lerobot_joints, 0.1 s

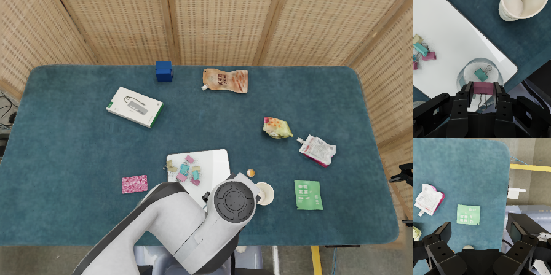R joints -27 -31 -10 -146 -5 115 7, 299 -485 302, 0 0 -100, -100 -8 0, 85. L joints 0 -9 -53 -151 -13 146 -46, 267 -82 130, 0 -1 -100, -66 -75 0, 29. Camera 218 -25 869, 36 -1 -93, 3 -100 2
{"right_j1.pos": -27.5, "right_j2.pos": -30.8, "right_j3.pos": -10.1, "right_j4.pos": -145.8, "right_j5.pos": -5.5, "right_j6.pos": 115.1, "right_j7.pos": 6.8, "right_grip.pos": 100, "left_j1.pos": -0.3, "left_j2.pos": -8.7, "left_j3.pos": -52.5, "left_j4.pos": -151.1, "left_j5.pos": -12.8, "left_j6.pos": 145.8, "left_j7.pos": -45.7, "left_grip.pos": 34}

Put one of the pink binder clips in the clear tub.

{"right_j1.pos": -27.5, "right_j2.pos": -30.8, "right_j3.pos": -10.1, "right_j4.pos": -145.8, "right_j5.pos": -5.5, "right_j6.pos": 115.1, "right_j7.pos": 6.8, "right_grip.pos": 100, "left_j1.pos": 4.8, "left_j2.pos": 1.0, "left_j3.pos": -55.0, "left_j4.pos": -153.8, "left_j5.pos": 2.7, "left_j6.pos": 154.5, "left_j7.pos": -57.4, "left_grip.pos": 0}
